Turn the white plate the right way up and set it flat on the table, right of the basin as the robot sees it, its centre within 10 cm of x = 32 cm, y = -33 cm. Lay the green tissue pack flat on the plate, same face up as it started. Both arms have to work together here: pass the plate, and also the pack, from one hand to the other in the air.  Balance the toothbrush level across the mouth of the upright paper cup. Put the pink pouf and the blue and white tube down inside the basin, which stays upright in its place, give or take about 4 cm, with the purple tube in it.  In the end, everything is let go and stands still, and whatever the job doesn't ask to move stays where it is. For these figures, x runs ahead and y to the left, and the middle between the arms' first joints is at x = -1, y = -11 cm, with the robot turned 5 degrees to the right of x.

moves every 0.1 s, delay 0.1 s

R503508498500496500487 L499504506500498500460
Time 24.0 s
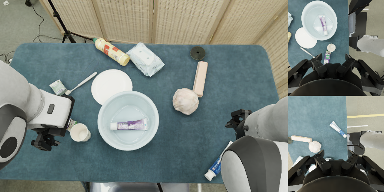C569 R561637265499600499488499401085e550553147 L436640275500600498487498401085e424553160

R506516496500493500487 L497509512500496500460
R514539490499483500490 L493521529500490500460
R521560485499474500500 L489534544500485500462
R528581480498465501500 L485548561499480500472
R530594476497460501500 L483557572497477500482
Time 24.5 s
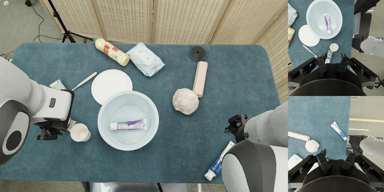C569 R566649262499600498508499400072e552551150 L434645284500600502498502400043e426550170

R531599475497457501500 L483562579496475500491
R530600475497456502500 L483565583496474500500
R526594478497460502500 L483566585496473500500
R523589481497465502500 L484566586497473500500
R517570487498475501500 L484566587498473500500
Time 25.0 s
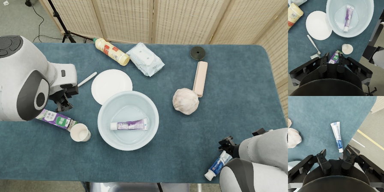C569 R577683253498600496555498416072e558547164 L428664310500600502528502404034e428546204

R512554492498483500500 L483566587498473500500
R507533496498490499500 L483566586498474499500
R504518499499493499500 L482567585499474499500
R502508501499496499500 L484566577499477499500
R503503502500497499500 L486564568499480500500
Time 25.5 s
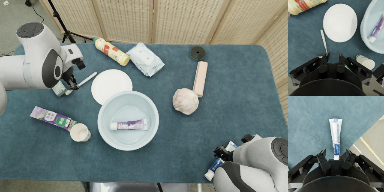C569 R579696251498600494565496424072e561545181 L423684337500600501556501417034e428556236

R503502502 L490554549499485500500
R502502501 L494543535500490500500
R502502500 L497528522500494500500
R501502500 L498516514500496500500
L499508509500497500500
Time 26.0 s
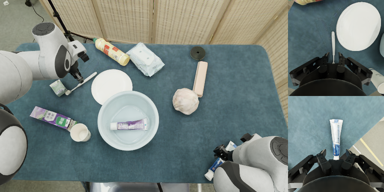C569 R579696251499600494566496425072e561545182 L421698348499600500565501424034e427567252

L499505506
L499506504
L499507503
L499507502
L500506502
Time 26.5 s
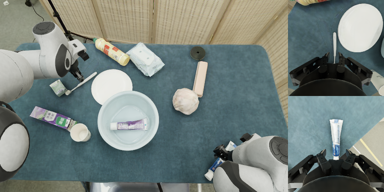C569 R580696251499600494567496426072e561545183 L420698349500600501566501425034e427568253

L501504502
L501501501
hold
L501498500
L500498499
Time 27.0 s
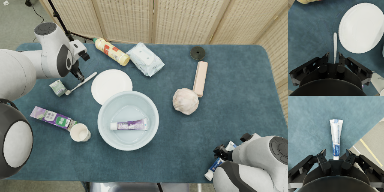C569 R580696251499600494567496426072e561545183 L421700350499600500567501426034e428569254

hold
L500499498
L500499498
L500499498
L500499498
L500499498
L500499498
L500499498
L500499498
L500499498
L500499498
L500499498
R501505500 L501503498
R502510500 L502508498
R503521500 L504517497
R503532498 L505525498
R501538497 L505529500
R501541495 L504530503
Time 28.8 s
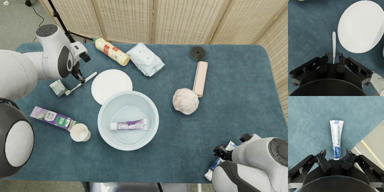C569 R580701252499600496566498425072e561546190 L421703348499600499567500426034e428570255

R502534496 L503526504
R503527497 L502521505
R503517499 L502516506
R502510502 L502513507
R500506502 L502513508
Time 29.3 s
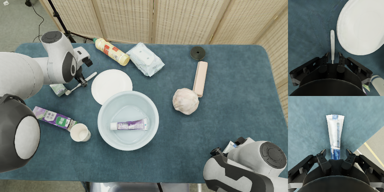C569 R581709250499600494566496425072e560548204 L421709348499600499567499426034e428573258

R499504502 L502513508
R499503502 L502513508
R499503502 L502513508
R499503501 L502512508
R500503501 L502511508
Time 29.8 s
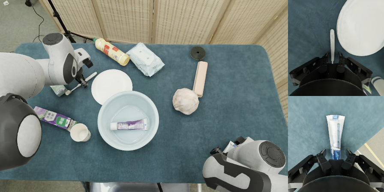C569 R581710251499600494567496425072e560548205 L421711347499600499567500426034e428574258

R500502500 L502511508
L502511508
L502511508
L502511508
L502511508
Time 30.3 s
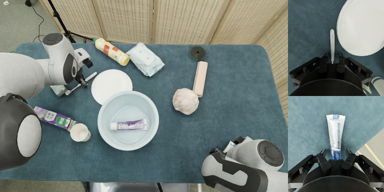C569 R581710251499600494567496426072e559549207 L421711347499600499567500426034e428574258

L502511508
L502511508
L502511508
R500500500500501501460 L502508506502500499466
R500500500500501501460 L501506504502500499466
R500500500500501500460 L501504501502500499469
R500500500500500500460 L502502497501500499479
R500500499500500500460 L502502497501500499488
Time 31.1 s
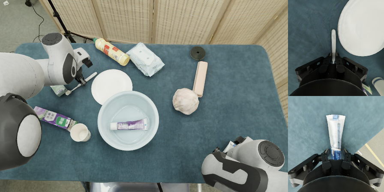C569 R581710251499600494566496425042e559548207 L421711348499600500567500426011e428574258

R500500499500500500460 L502502497501500499489
R500500499500500500467 L502502497501500499489
R500500498500500500472 L502502497
R499490498500500500474 L502498497
R499479498500500500474 L502495497
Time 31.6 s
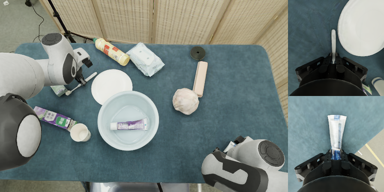C569 R581710251499600494567496426026e560548204 L421711348499600500568500426011e428573258

R488458502501501499474 L502484498
R476439507502503499490 L501473500
R455429515505504498490 L502462498501499500490
R439427521507504497490 L502454494500498500490
R425435523508503494490 L503452486499495500490
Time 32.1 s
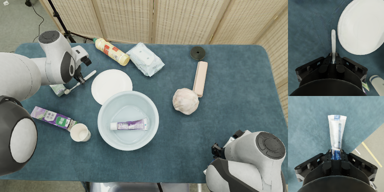C569 R573695257502600496567495426026e560545188 L421703348500600501568501427011e428569254

R418445523507503493490 L503452479499492500490
R415456523507503492490 L503454474499489500490
R415463526506504491490 L503456470499487501490
R415469530506504491490 L503459470499487501490
R415473533506505491490 L504461471499488501490
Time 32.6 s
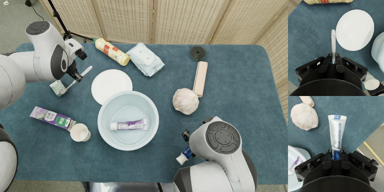C569 R541679268512599507567497426026e555545175 L422688342500600502577501436011e428560244

R415480536505505492490 L503469477499491501490
R416486538505505491490 L501476482499493501490
R417495540504505490490 L499485488499496501490
R417501542505505489490 L498492492499497501490
R420512542505505490490 L498496495
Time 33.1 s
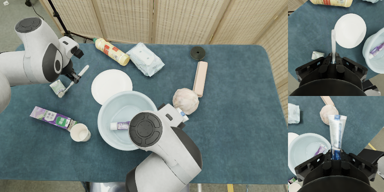C569 R511672278520597515565498424026e547545184 L424680336501600502582500442011e429555236

R422520542505505490490 L498498497
R439535536503505492490 L499498498
R454547531503505493490 L499497499
R476554523502504495490 L499497499
R491557517501504495490 L499497500
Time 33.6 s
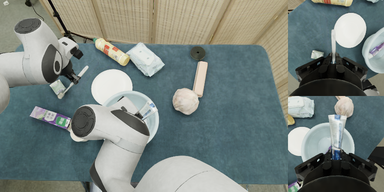C569 R485684289528594519564497423026e536551210 L424680335501600501583500444011e429554235

R498547513502504497490 L498498500
R500537512503503498490 L498498501
R499523512503502499490 L498499501
R499513511504502499490
R498504511504502500490
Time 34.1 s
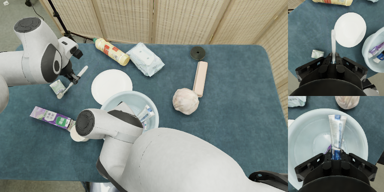C569 R485699289531594517563493422026e531558222 L423679335500600501583501444011e429554234

R499499511504501500490
R500497510504501500490
R501497510504501499490
R501497509504501499490
R501497509504501499490
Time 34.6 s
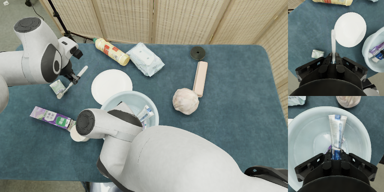C569 R484700290530594517563494422026e531559223 L423679335500600501582501443011e429554234

R501498507503501499490
R501499504
R500499502
hold
hold
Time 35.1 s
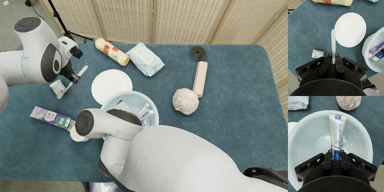C569 R485699292531593520562496422026e530559223 L423679335500600501582501443011e429554234

hold
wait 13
R501500500500500500526
R500500500500500500526
R499497499500500500526
R498494498500500500520
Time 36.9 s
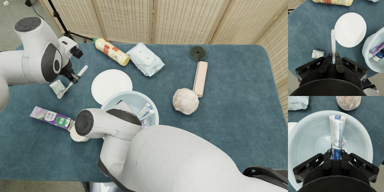C569 R485699292531593520562496421038e530559223 L423679335500600501582501443011e429554235

R494482495500500500511
R490470492
R486454487 L501501492
R484441483 L502501485500499500490
R497441486499502503500 L506501461500496500490
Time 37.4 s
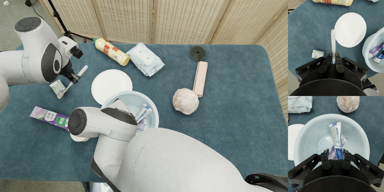C569 R481691292532593520561497421053e532556219 L423679335500600501583501444011e429553233

R510447489499504506500 L510501438500493500490
R540465498499508510500 L514499414501491500490
R565482505499512514500 L517496398502489500490
R585496511499516518500 L518494390503489500490
R594504515500518521500 L518493386504489500490
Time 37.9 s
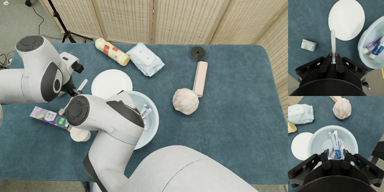C569 R491677294525595517550502414053e538550209 L426682312499600496588499453011e429549221

R596505516500519522500 L517498398505490500490
R593505516500519522500 L515503410505491499490
R590503516500519521500 L511511437505494499490
R587502518501520521500 L507517458505497499490
R586502520500520520500 L504518477505498500490
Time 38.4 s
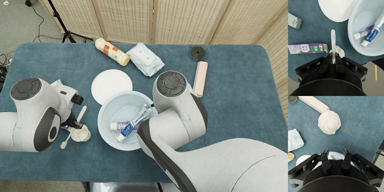C569 R524680302506599509526507404053e547548206 L430684286499600497593499462011e427545200

R587502522500520519500 L503517487504499500490
R587504524499520519500 L502513492
R587506527497520518500 L502510495
R582508528495518518500 L502508496
R577509530494517517500 L502506496
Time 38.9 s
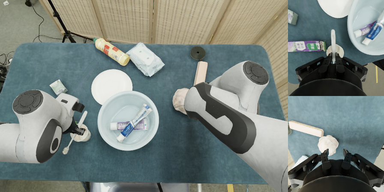C569 R557681308485599507496507400053e555549210 L431687282500600499593500464011e427544199

R558509527495513514500 L502505495
R542508523497509511500 L502505495
R521506517499505507500 L502504495
R507504511500502505500 L502504495
R500502507501500503500 L501503496
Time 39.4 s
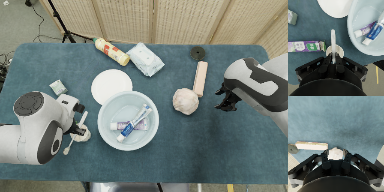C569 R577683315473596504480498402053e562554220 L431689282499600500593501464011e427545200

R499500504 L500501498
R499499503
R500499502
hold
hold
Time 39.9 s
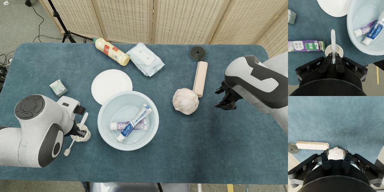C569 R577683316472596504481499402053e563555221 L431689281500600501593501464011e427545200

hold
R502501499
R502501499
R502501499
hold
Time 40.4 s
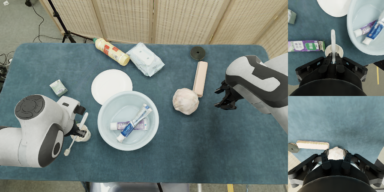C569 R577683316471596505481499402053e563555221 L431689281499600501593501464011e427545200

hold
hold
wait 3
R500500500500500500474 L500500499499500500514
R500500500500500500474 L500500499499500500510
R500500500500500500477 L500500499499500500510
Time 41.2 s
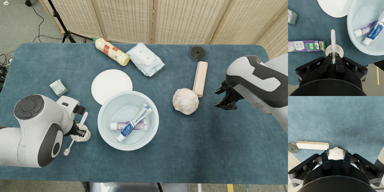C569 R577683316471596505481499402041e563555221 L431689281499600501593501464020e427544199

R500500500500500500486
L500497499
L500494499
L500486500
L500478501
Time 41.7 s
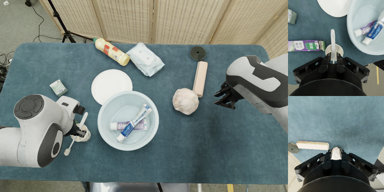C569 R577683316471596505481499402027e563555221 L431688281499600500593501464021e427544198

L505470504500503500500
L511464507500505499500
L530465516501514497500
L547468524500521495500
L568476533500530492500
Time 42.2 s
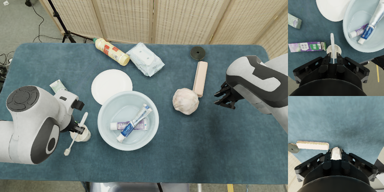C569 R577683316471596505481499402027e563555221 L434678283500600501591501458021e427545191

L581484539499535491500
L588493544499538490500
L590502548499540490500
L590510550499540490500
L589515552499540490500
